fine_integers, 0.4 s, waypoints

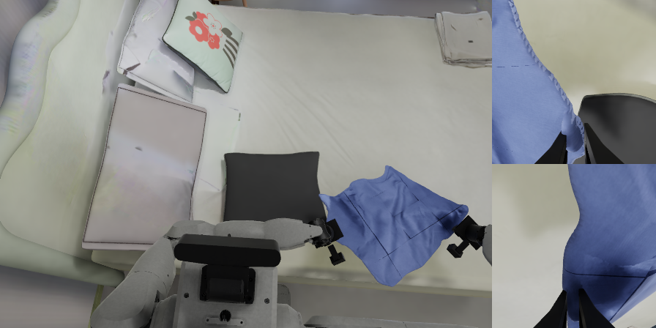R 397 -791 211, 34 4 -94, 62 74 26, 10. L 338 -323 224, 20 -40 -89, -38 81 -45, 14. Camera 53 -29 1434, 41 3 -91, 8 -100 1
39700,-79148,21149,10072,26342,2281,952,33774,-32295,22414,-6500,28860,-6811,1365

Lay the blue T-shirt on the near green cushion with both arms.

47813,-66078,24921,8104,27070,2632,0,35442,-20706,24676,-8423,28138,-6531,0
